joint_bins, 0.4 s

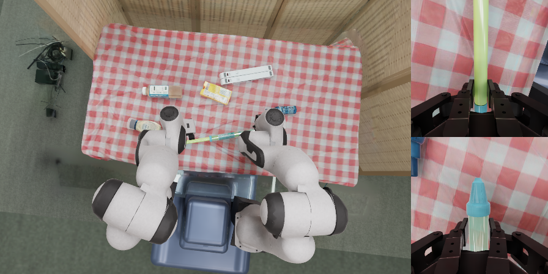R joints 1 7 9 -151 -4 158 37, 418 -173 60, 0 -1 -100, -93 -37 1, 25. L joints 39 -11 -54 -166 -30 145 37, 279 184 62, -21 -8 -97, -91 -36 23, 16. Camera 164 46 1376, 13 2 -99, 22 -98 1

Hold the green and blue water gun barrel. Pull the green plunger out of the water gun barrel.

105 133 111 136 133 126 95 1 134 146 115 143 152 132 108 0
